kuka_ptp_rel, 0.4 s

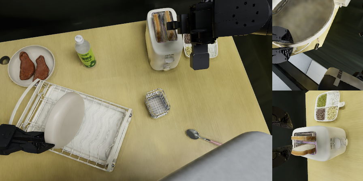R joints 68 -141 -59 -99 35 -11 53, 596 -159 269, 57 -2 -82, 4 100 0, 43. L joints -26 75 -59 -71 63 -15 -97, 269 341 193, -24 -94 -25, -89 11 45, 7. Camera 171 73 884, 32 -6 -95, -18 -98 0

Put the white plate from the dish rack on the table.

R: GRIP(43.8)
L: PTP_REL {A1 0.09, A2 0.09, A3 0.03, A4 -0.23, A5 0.06, A6 0.04, A7 0.10}
L: GRIP(0.0)
